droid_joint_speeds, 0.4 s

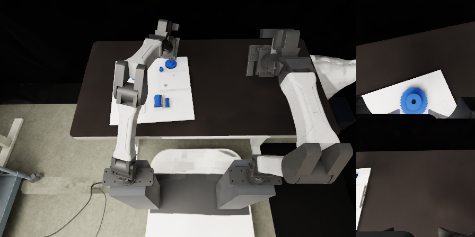R joints 0 71 72 -41 -1 0, 335 -250 237, 77 1 -64, 0 -100 -1, 72. L joints -16 133 115 -29 -1 -1, 564 93 75, 65 -17 -74, -25 -97 0, 47. Camera -192 38 848, 47 1 -88, 0 -100 -2

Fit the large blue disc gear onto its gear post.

[0.00, 0.00, 0.00, 0.00, 0.00, 0.00, 0.02, 0.00, 0.00, 0.01, -0.01, 0.00, 0.00, 0.37]
